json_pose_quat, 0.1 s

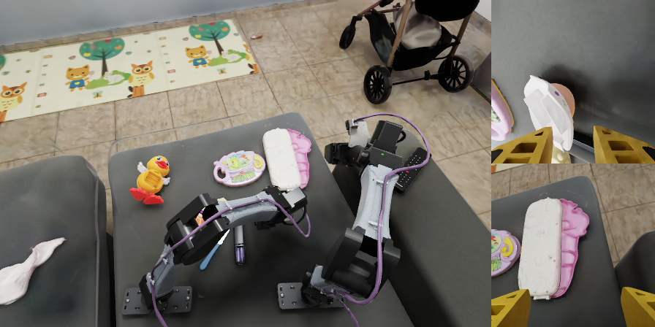R 373 -329 250, 71 17 -68, 11 -98 -13, 63. L 261 -87 45, 40 18 -90, -91 -5 -41, 26. Camera -109 -17 935, 54 -3 -84, -3 -100 1
{"right": {"position": [0.373, -0.329, 0.250], "rotation": [0.084, -0.917, -0.026, -0.390], "gripper": 0.063}, "left": {"position": [0.261, -0.087, 0.045], "rotation": [0.207, -0.717, 0.659, -0.089], "gripper": 0.026}}

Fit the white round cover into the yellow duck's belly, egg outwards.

{"right": {"gripper": 0.062}, "left": {"gripper": 0.000}}
